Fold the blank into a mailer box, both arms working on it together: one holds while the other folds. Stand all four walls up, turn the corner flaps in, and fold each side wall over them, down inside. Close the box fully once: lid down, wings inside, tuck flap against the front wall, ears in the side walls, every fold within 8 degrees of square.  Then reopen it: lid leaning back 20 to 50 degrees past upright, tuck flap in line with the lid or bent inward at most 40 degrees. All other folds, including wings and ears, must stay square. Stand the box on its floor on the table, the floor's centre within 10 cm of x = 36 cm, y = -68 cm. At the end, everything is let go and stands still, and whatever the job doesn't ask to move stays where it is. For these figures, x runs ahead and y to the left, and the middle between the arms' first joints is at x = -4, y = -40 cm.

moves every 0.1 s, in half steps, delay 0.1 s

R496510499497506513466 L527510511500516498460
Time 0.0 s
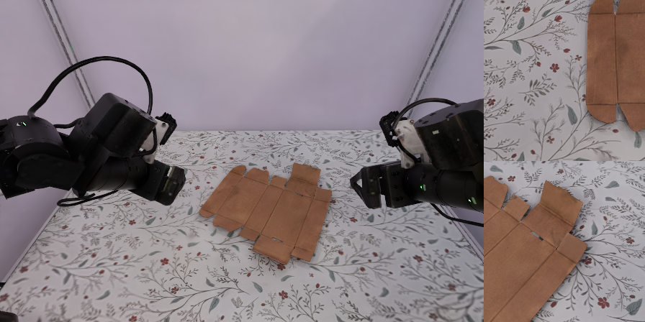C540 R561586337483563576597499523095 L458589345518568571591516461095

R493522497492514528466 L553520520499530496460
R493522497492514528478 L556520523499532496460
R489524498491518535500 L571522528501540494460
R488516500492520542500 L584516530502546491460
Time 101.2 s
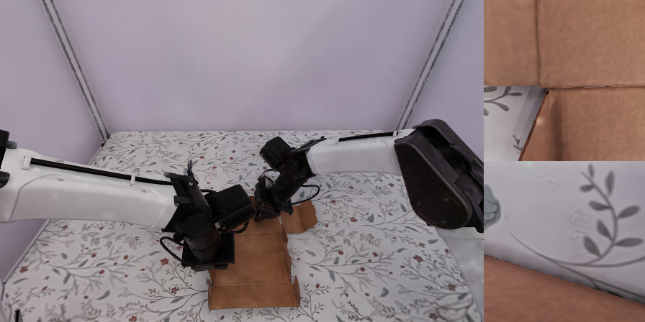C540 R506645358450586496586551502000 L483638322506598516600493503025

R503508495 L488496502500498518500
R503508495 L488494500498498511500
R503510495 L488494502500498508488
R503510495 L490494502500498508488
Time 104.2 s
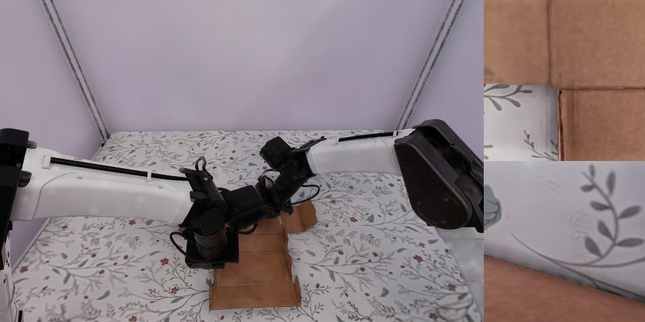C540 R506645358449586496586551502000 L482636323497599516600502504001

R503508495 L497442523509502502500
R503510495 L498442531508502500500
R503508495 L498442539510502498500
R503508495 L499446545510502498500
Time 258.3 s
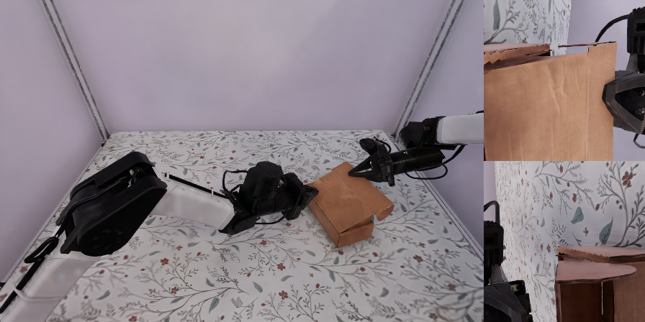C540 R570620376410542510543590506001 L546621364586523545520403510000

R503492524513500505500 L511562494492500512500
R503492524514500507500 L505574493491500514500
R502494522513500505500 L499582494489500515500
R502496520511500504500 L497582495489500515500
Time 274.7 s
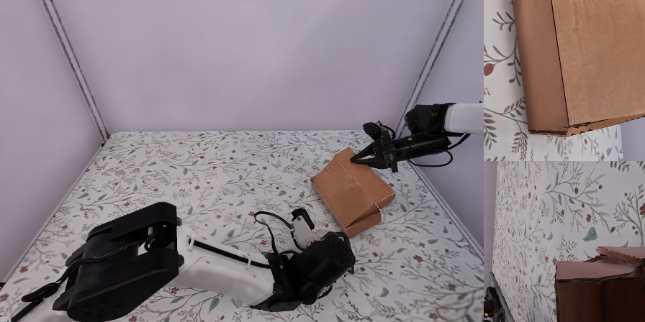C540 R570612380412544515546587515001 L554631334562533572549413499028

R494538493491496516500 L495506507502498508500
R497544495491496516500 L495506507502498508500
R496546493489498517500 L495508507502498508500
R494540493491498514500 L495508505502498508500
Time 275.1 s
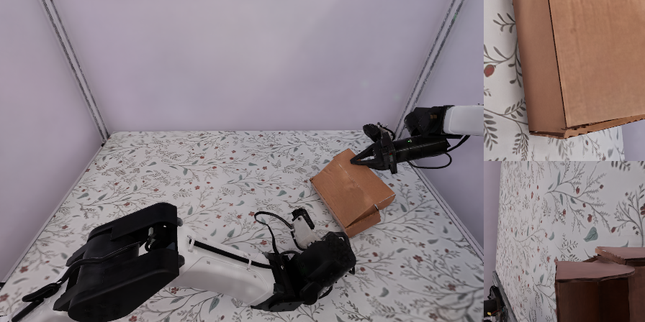C540 R570613380411542515544588515001 L554631335561533572549413499028

R494536491491498514500 L495508505502498508500
R492532491491496514500 L495508505502498508500
R492532491491496514500 L495506505501498506500
R492532491490498512500 L495506505
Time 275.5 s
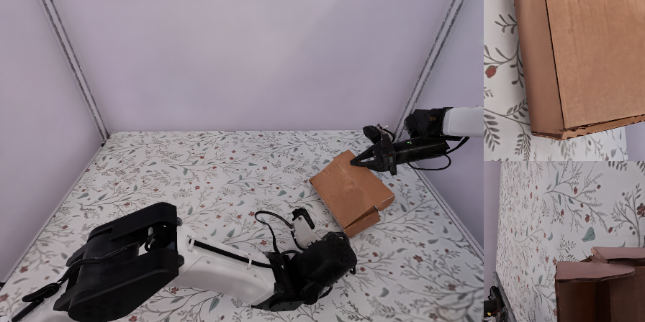C540 R571614380410542515544589515001 L554631335560534572551414498028

R492530491490498512500 L497506505
R494526493492498510500 L498504502
R494518493493498507500
R497506496497498505500
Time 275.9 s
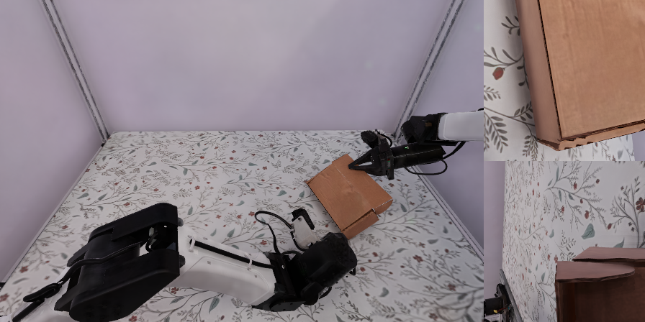C540 R570618380409539513540591512001 L554632335560535572552415498028

R499498496 L500496502
R499498496 L500496502
L502496500
L502496500
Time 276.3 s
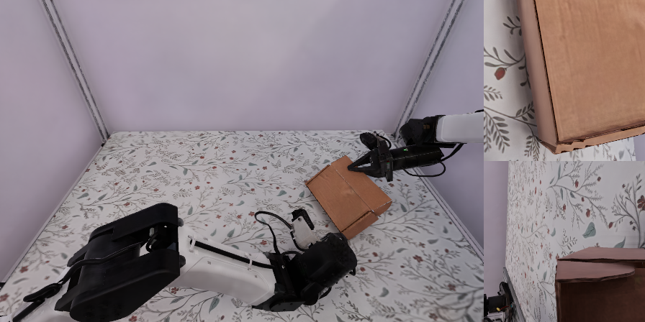C540 R570618380408537512539591512001 L554632335559535572552415498028

L502496500
hold
hold
hold
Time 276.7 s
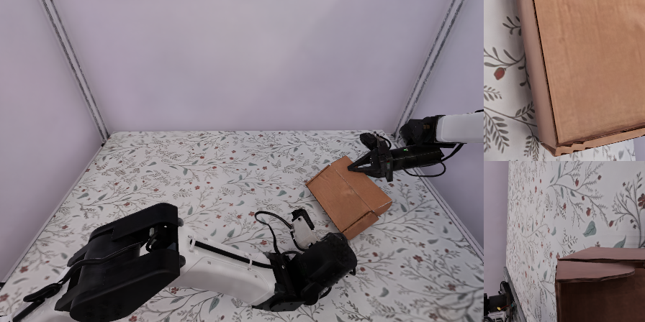C540 R570618379408537512538592512001 L554632335560535572552415498028

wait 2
R508502500
R516504499
R525510503499500496500
R533516510501500494500
R534518516504498491500
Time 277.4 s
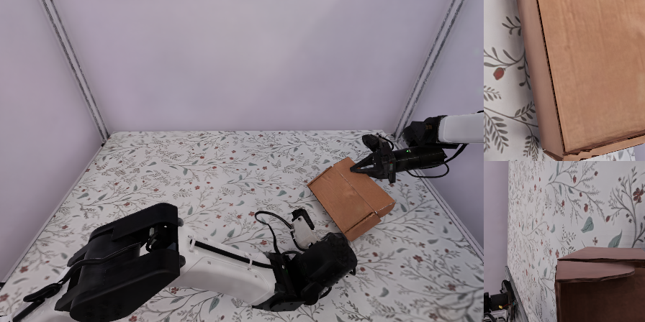C540 R572619379408537512538592510001 L554632335560535572552415498028

R534520516505498487500
R534524516507498484500
R534526516509498482500
R530528516509500482500
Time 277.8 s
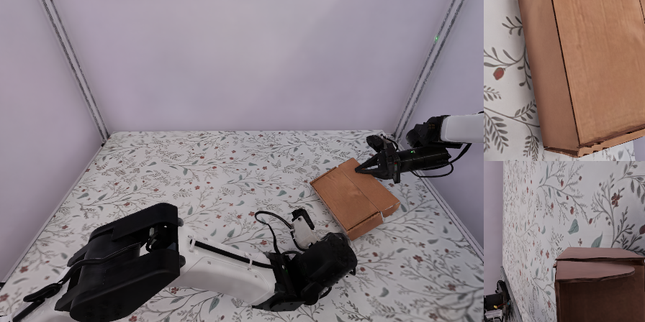C540 R577621381409539512540591511001 L554632335560535572552415498028

R528530517508500480500
R517526515508500480500
R511526514508500480500
R501522514509500482500
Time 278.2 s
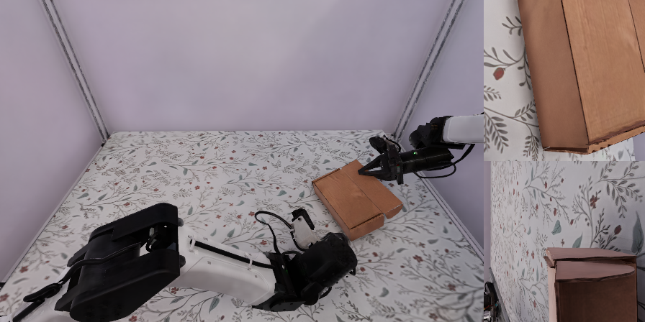C540 R579624381411543513544589513001 L554632335560535572552415498028

R492520510507500482500
R482518504505500487500
R478510501504500489500
R476500503506500489500
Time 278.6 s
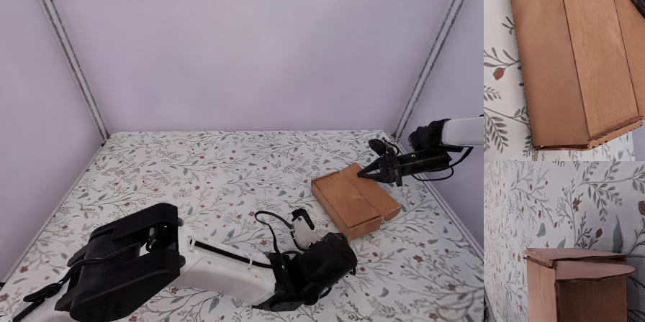C540 R578628381412545514547588512001 L554632335560535572552415498028

R478490504508500490500
R481484506510500490500
R485480507512500489500
R485478507512500489500
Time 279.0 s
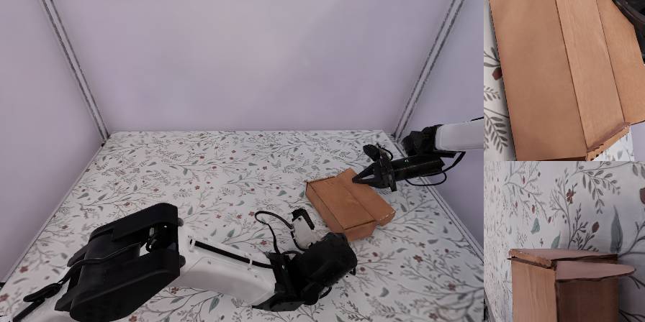C540 R576630380412545513547588510001 L554632335560535572552415498028

R485480507510500490500
R489482506510500490500
R491482506510500490500
R493482507510500490500
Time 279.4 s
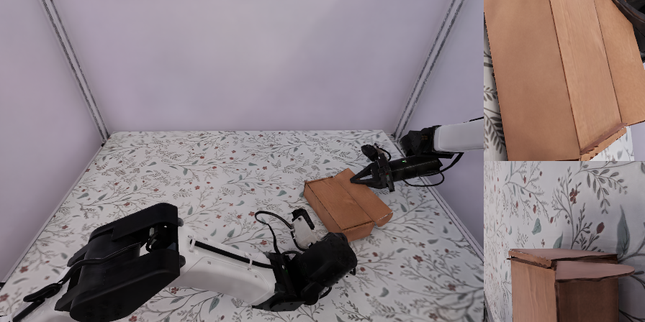C540 R574630380412546513547588511001 L554632335560535572552415498028

R495482507508500490500
R495482507508500490500
R495482507508498490500
R495482507508498490500
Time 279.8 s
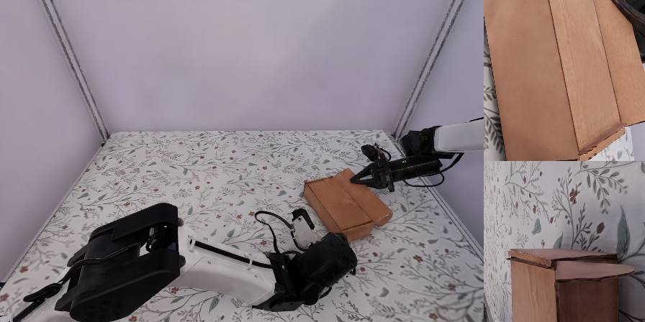C540 R574630380412546513547588511001 L554632335560535572552415498028

R495484507509500492500
R497484507507500494500
R501488506505500497500
R503498504
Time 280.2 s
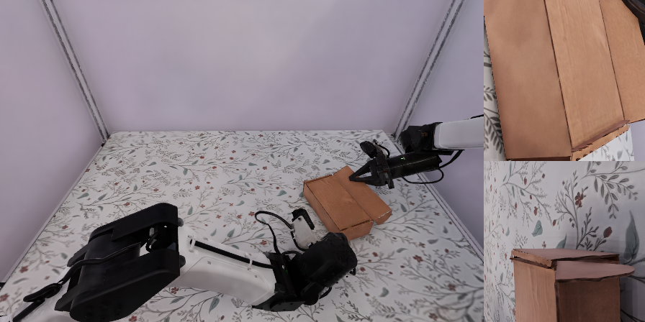C540 R573628380414549514551585515001 L554632335560535572552415498028

R502504502
R502504502
R502504502
R500504502
R502504502
R500504502
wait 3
R500504500
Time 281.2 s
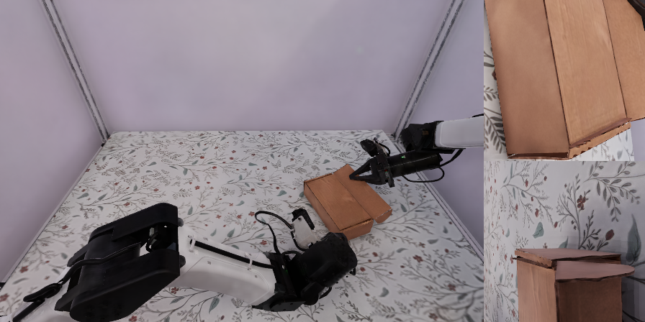C540 R573627381414549514551585515001 L554632335560535572552415498028

R500506498
R500506498
R500506498
R500506498
R500504498
hold
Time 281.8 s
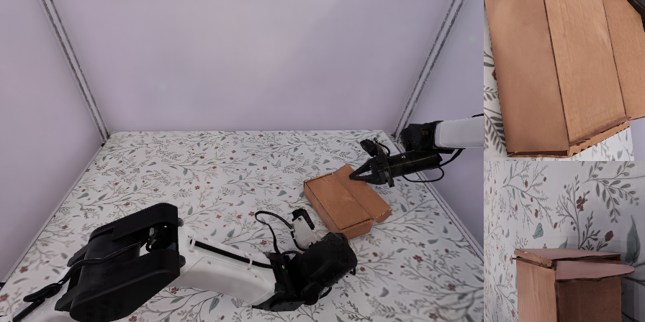C540 R573628381414549514551585515001 L554632335560535572552415498028

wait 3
L503502505
L506504511
L509504514
L510512518
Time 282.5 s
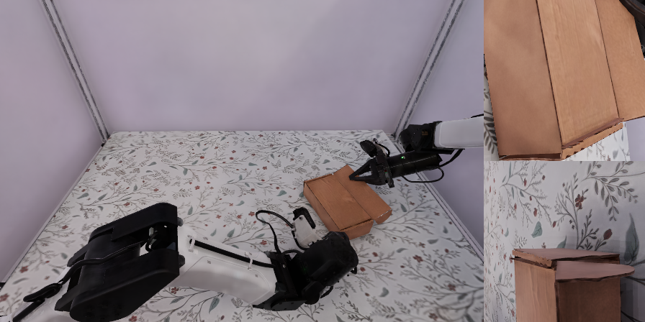C540 R573628380414549514551585514001 L555629335561533572550413498028

L502524520499500506500
L499532523500500510500
L497534525500498510500
L499530523500498510500
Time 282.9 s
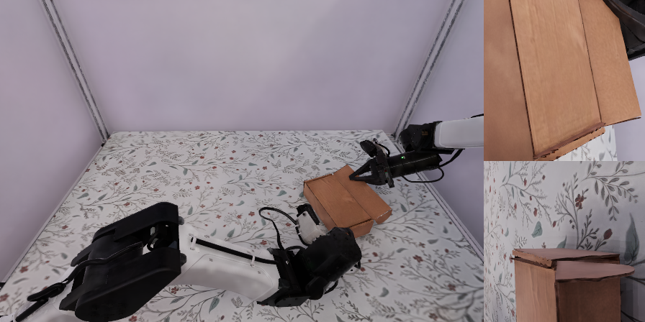C540 R573628380414549514551585515001 L557629337562532572548412498028

L495530517500498510500
L492532512498500513500
L490534510498500513500
L490534510500500512500
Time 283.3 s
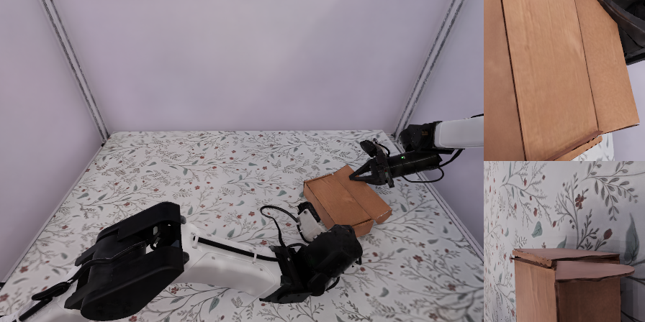C540 R573628380414549514551585515001 L558629338562532572548412498028

L490530512500500510500
L490528510500498510500
L491526508500498510500
L491524508500498508500
